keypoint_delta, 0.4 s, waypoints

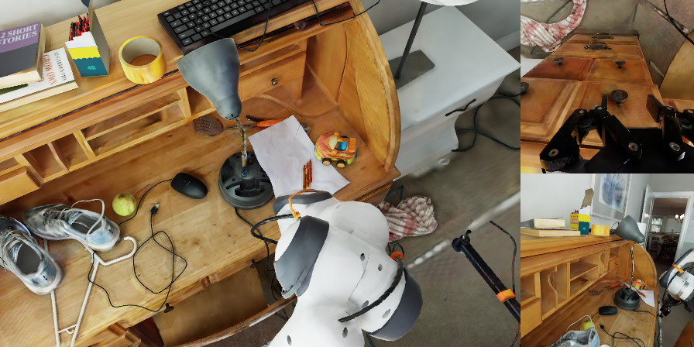R 175 1246 478, -5 95 32, -88 11 -47, 61. Camera 1311, 0 87 49, 100 0 0

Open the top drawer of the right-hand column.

R503525512505498504506502503
